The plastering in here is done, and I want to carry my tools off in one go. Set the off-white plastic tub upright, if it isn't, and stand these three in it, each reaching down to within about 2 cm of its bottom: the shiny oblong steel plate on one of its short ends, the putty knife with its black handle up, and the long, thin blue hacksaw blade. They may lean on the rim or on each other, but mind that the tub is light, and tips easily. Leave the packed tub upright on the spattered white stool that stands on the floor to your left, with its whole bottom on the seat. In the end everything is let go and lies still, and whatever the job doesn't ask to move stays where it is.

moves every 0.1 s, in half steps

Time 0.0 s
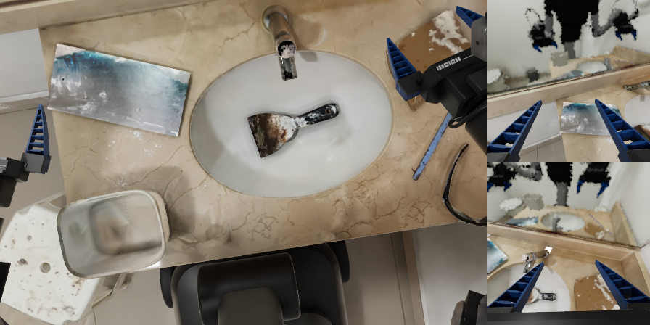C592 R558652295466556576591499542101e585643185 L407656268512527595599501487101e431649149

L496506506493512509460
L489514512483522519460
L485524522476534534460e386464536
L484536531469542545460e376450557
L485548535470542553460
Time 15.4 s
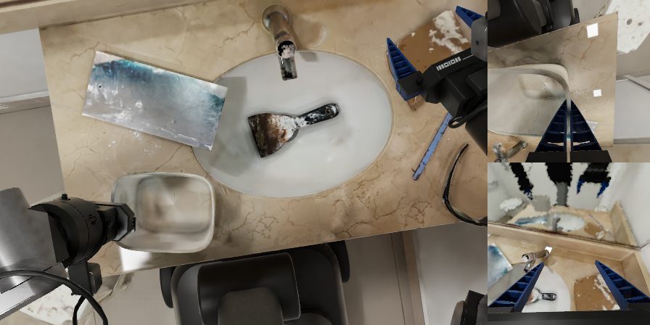C592 R558652295466556576591499542101e585643185 L439686225508600500400508504007e383598186

L499502498500500500527
L499500498500500500519
L500500500
hold
hold
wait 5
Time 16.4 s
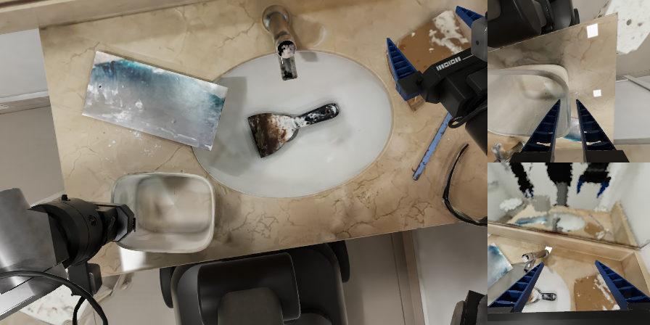C592 R558652295466556576591499542101e585644184 L439687225508600500400508504029e383597186

R475512490507490489460 L498482501
R448524480514478480460 L496462499
R413546465522466471460 L485440505502500499511
R395556457527458463470 L473428508501500502511
R382562449530456464483 L438442518501500504506e484428472
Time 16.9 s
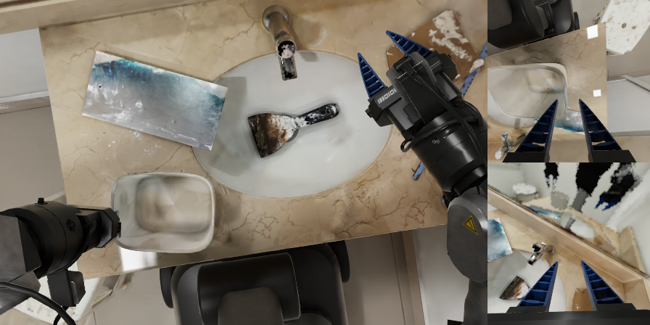C592 R540660289459549577572466560043e583645175 L435675225509600499400509504040e381589183

R383558450534456469494 L409460524e485426457
R380556449534456482500 L392470526
R382554449535456492500 L394470523
R387540451529458515500 L414474520
R437534467511474519500 L457486511
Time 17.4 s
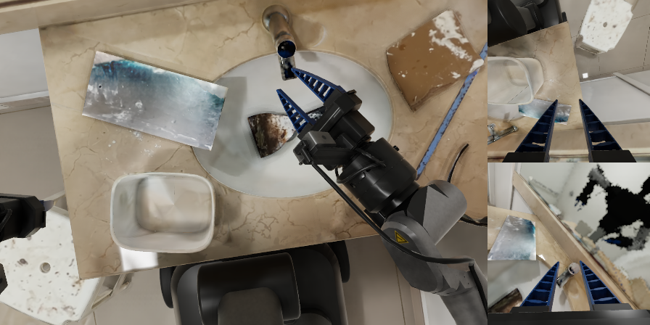C592 R511669278434527570548443567040e590639174 L412668230507600500400507504040e379576174

R434520477507478519500e583442619 L467488510
R455520480509480520500 L477492506
R460530472493480534500 L487494507
R462538471473482550500
R451530469459488553500
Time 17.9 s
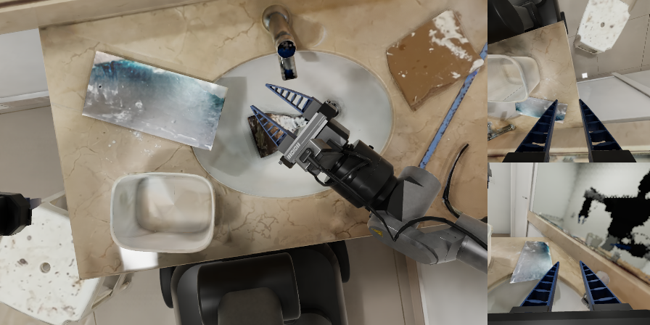C592 R500675272420507560555470578040e601627202 L408667230507600500400507504040e379574173

R459530474451496547500
R469528477444504545500
R473530478439506543500
R477530478438510539500
R480530480436512535500
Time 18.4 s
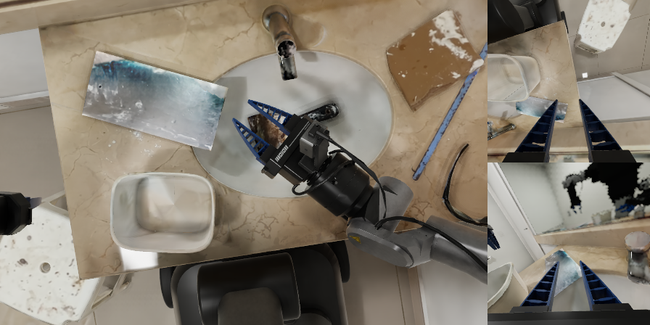C592 R493682267421507561559536572040e594632204 L409667231507600500400507504040e379574173

R479532476434512534500
R481532477433514532500
R482532479433516532500e493518469
R482530479433516532500e492520467
R484530478433518532500
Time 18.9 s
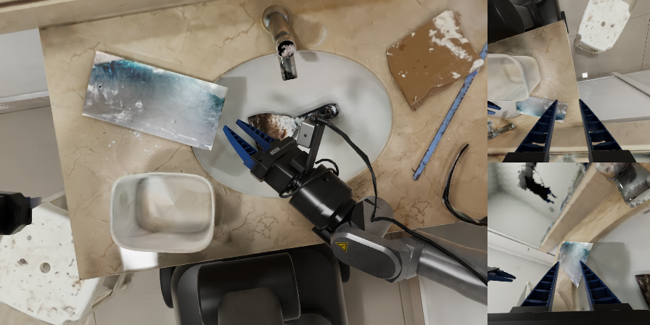C592 R489691261425523562547585525040e592636198 L409667231508600500400508504040e379574173

R486530479433520532500
R484534480436518529500
R485536482440518528500
R488538491466510517500e477520476
R493542498489504504500
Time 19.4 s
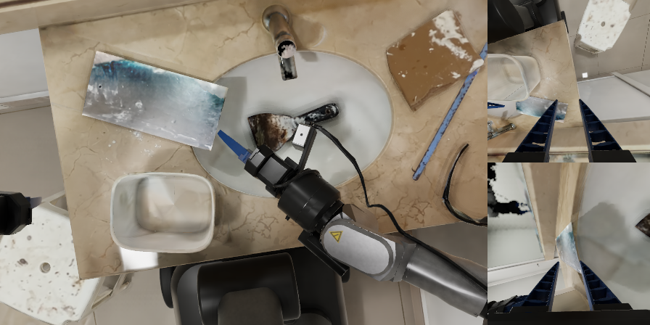C592 R485700258427535558528594479040e589640194 L409667231508600500400508504040e379574173

R501528502
R500510500
hold
hold
hold
